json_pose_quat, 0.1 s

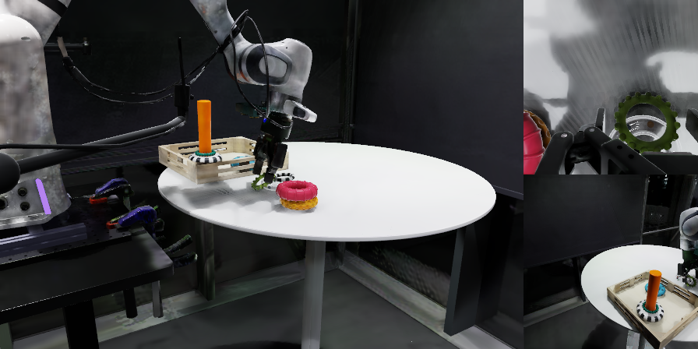R 528 -51 30, -31 3 -95, 18 98 -2, 84. Camera -48 -1037 359, 49 83 -27, 86 -50 0
{"arm": {"position": [0.528, -0.051, 0.030], "rotation": [0.156, -0.091, -0.984, -0.002], "gripper": 0.084}}

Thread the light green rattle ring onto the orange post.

{"arm": {"position": [0.533, -0.051, 0.026], "rotation": [0.155, -0.090, -0.984, -0.003], "gripper": 0.083}}
